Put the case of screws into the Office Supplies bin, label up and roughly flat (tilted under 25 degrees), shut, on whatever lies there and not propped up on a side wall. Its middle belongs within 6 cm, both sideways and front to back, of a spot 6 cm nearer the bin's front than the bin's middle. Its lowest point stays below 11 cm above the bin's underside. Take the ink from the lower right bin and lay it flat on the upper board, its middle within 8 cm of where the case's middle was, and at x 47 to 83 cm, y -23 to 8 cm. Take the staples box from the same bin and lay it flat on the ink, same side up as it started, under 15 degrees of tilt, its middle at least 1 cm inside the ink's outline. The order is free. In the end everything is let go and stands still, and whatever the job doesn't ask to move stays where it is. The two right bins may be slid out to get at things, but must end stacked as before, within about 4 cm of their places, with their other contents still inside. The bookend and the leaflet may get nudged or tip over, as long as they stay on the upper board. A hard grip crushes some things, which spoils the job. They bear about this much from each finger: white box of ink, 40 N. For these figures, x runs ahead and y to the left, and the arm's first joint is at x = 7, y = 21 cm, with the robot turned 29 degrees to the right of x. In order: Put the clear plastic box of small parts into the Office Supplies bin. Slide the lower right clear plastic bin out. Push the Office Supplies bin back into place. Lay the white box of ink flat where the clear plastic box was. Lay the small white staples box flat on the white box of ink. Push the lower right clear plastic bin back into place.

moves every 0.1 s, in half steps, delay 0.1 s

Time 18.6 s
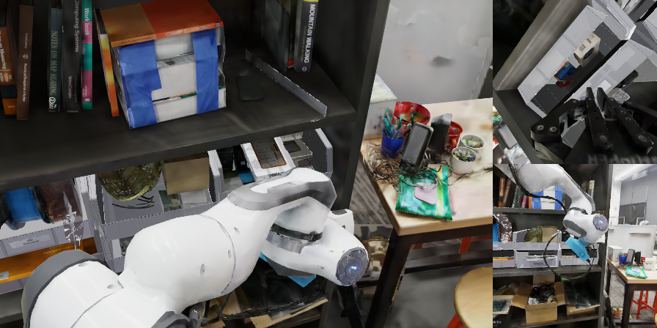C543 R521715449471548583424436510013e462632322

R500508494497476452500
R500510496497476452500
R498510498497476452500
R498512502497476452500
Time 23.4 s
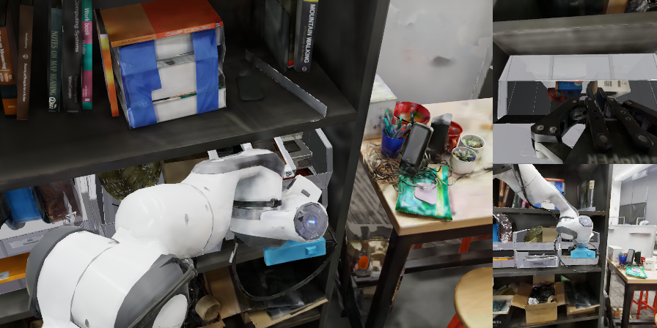C543 R515733462481568571403497477013e459635339

R516534535
R516530533
R516524529
R516524527
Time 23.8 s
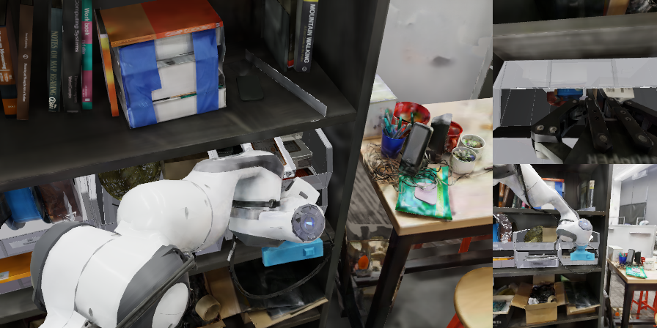C543 R515737464482568571403497478013e459636343

R516526525
R516528525
R516532525
R517532523
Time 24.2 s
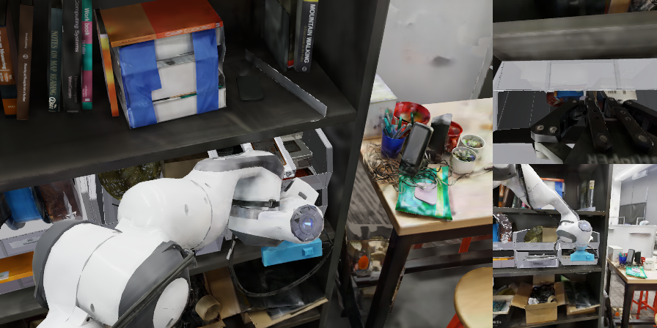C543 R515738466482568571403497478013e459637345

R517528519
R519524515
R519522513
R519522513
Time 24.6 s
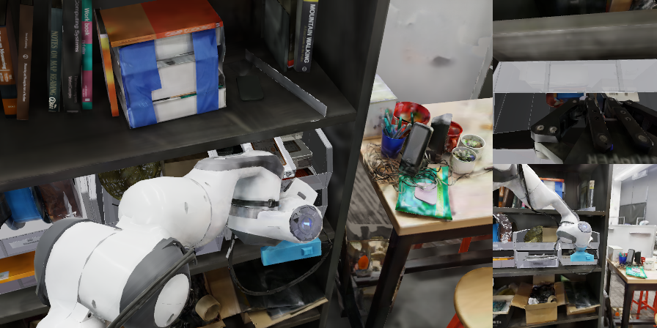C543 R514740467482568571403498478013e459638346

R519522511
R517520511
R514518507
R508514501
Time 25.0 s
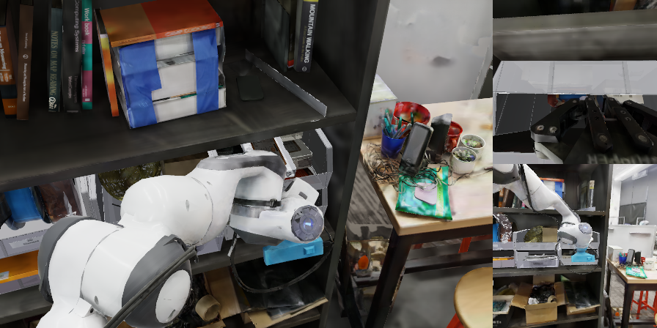C543 R516741469483568572403499477013e459639348

R504510496
R501508492
R501506492
R501506490
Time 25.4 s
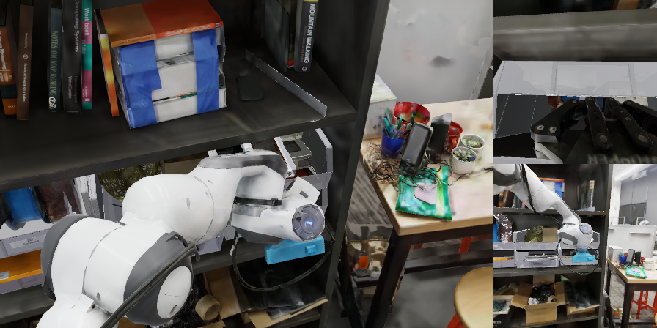C543 R517741469483568572403500477013e459640350

R501516478
R502528466
R505538454
R508548442
R508558430494500500500
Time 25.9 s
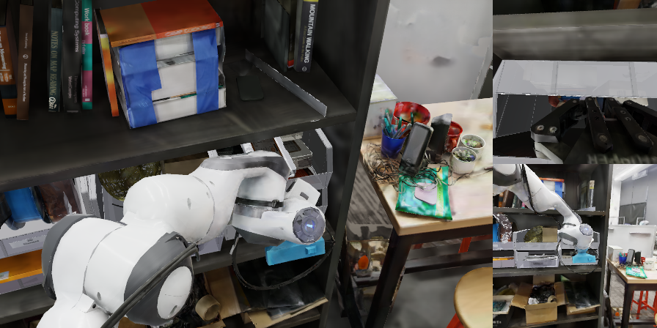C543 R517741470482566573403500476013e459640350

R513568419492500499500
R516568407482502499500
R519568393474502496500
R522564383468504494500
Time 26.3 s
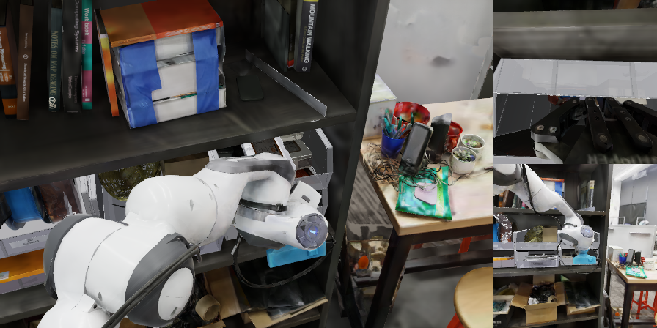C543 R517741469481564575403501475013e460640349

R522562373464504494500
R525562361460504493500e501476448
R523562363462504494500
R521560365466506494500
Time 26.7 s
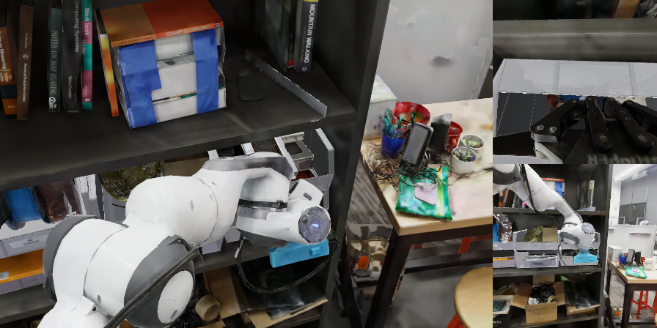C543 R518741466481569570403500474013e460639348

R514558371466506494500
R510550376464506494500
R508550380464506496500
R505546384466506496500
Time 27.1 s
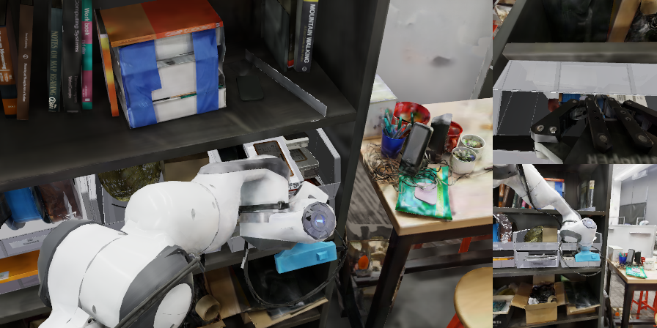C543 R522741459484575565403501474013e460637343

R506548376464506496500e500480442
R507544364460506495500e500476434
R507536366464506496500
R506530376468506496500
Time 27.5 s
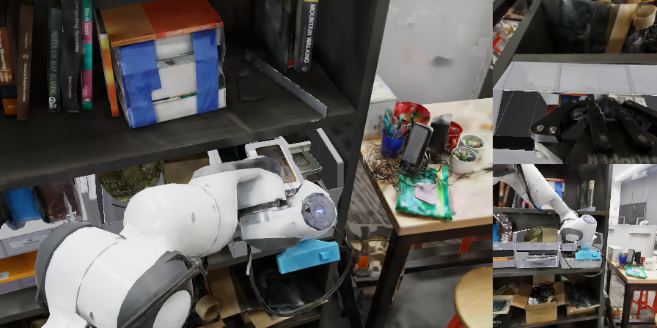C543 R523741454485580558403501474013e460636341

R506530368460506493500e503478428
R507526356452506493500e503476420
R509524352450506493500e503476418
R505524352450506493500e503476418
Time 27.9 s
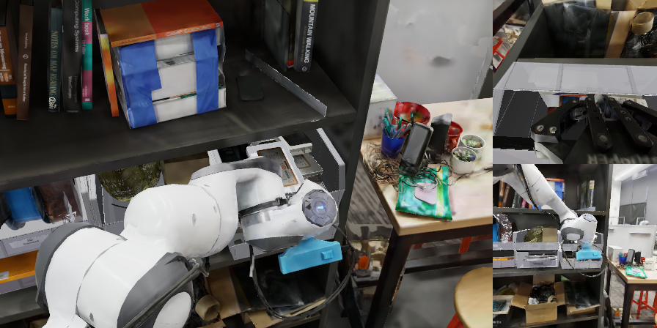C543 R524742452487584553404501474013e461636340

R505524352452508493500e501476420
R503524364458506493500
R500520382462506496500
R497516396466506496500e499488450
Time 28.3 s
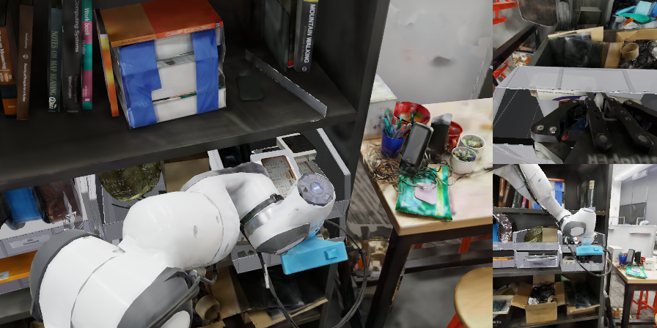C543 R526742441491592538403501475013e461634334

R499518386458506493500e499488448
R499516386460506495500e499486446
R501514392472506498500
R500512408486504501500
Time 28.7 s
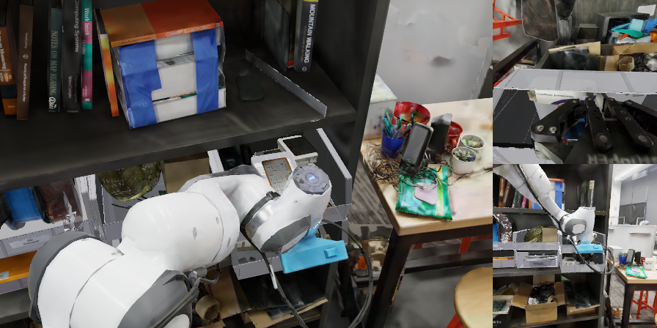C543 R527742434494597526403501475013e461633333

R497514416490504501500
R495514428492504501500
R492516431492504501500
R494518433494504502500
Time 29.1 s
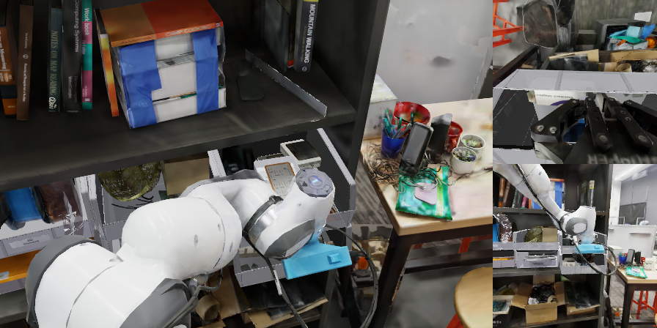C543 R528743430494597524403501475013e461633331

R494518431494502502500
R496518430494502502500
R496516434494502502500
R496516438494502500500
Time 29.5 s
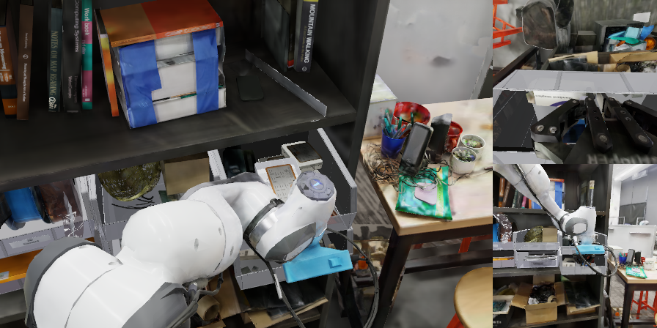C543 R528743428494597524403500476013e461633329

R496518444494502500500
R495518446494502500500
R500500500500500500500
hold
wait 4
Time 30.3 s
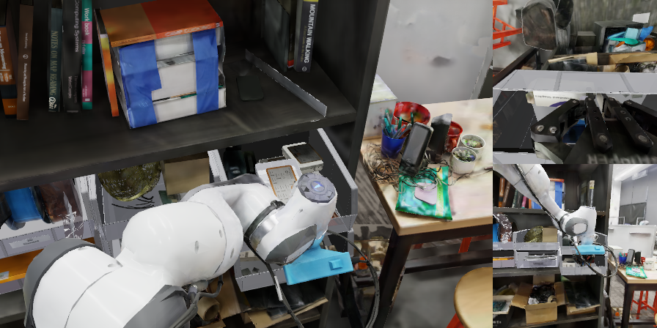C543 R528743427494597524403500476013e461632329

hold
hold
hold
hold
